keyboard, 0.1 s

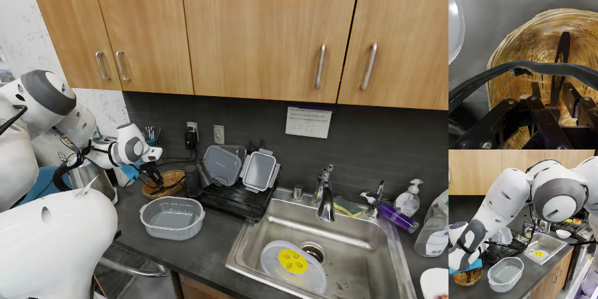R -346 638 848, 21 97 9, -63 7 77, 32. Camera 820, -2 47 88, 100 5 0

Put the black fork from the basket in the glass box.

> f2
